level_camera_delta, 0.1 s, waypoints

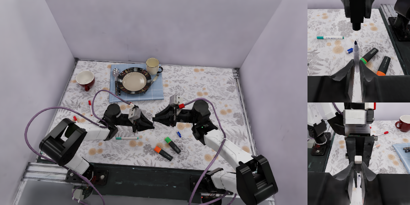R 17 700 357, -100 1 9, 9 0 100, 11. L 5 793 359, 100 1 -9, -9 -2 -100, 8. Camera 943, 1 85 53, 100 -1 0

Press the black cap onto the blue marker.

R503506502498501499489 L500500499499500501492
